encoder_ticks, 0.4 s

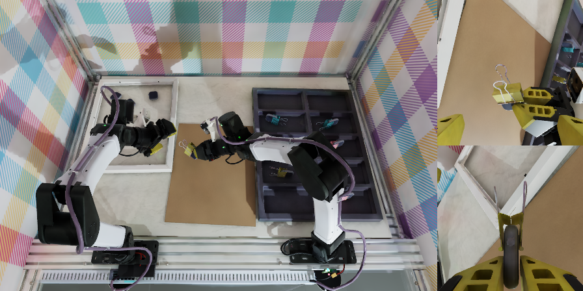R joints 41 113 66 5 -34 22, 316 87 93, 11 83 -55, 61 -50 -62, 10. L joints -4 80 57 -35 34 -38, 328 186 163, 38 -59 -71, 26 -68 69, 73. Camera -167 10 960, 51 0 -86, 0 -100 -1
2513,3334,2803,2104,1660,2299,10,2001,2960,2695,1648,2437,1615,73

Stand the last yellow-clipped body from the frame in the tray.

2430,3036,2608,1797,1718,1826,0,1895,2806,2595,1677,2163,1990,72
